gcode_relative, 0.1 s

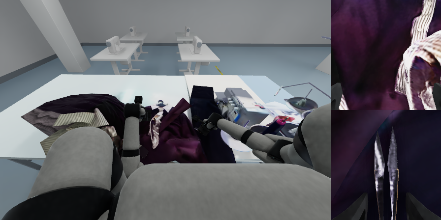R 514 -214 39, 28 5 -96, 72 -67 17, 37. L 516 211 199, 59 1 -80, 2 -100 0, 89. Base. Camera 64 57 706, 71 0 -70, 0 -100 0

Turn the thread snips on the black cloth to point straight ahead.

T1 G91 G1 X0.2 Y0.0 Z1.4 A0.0 B0.0 C0.0 S36.2
T2 G91 G1 X0.0 Y0.0 Z0.0 A0.0 B0.0 C0.0 S90.0
